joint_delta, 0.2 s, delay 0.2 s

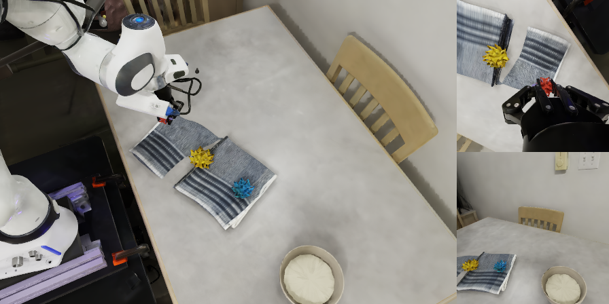R joints 8 8 17 -151 -8 158 -14, 385 189 90, 0 -1 -100, -71 70 -1, 28. Camera 290 -465 931, 22 47 -85, 91 -42 0

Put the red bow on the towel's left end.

R528571451474408595576472
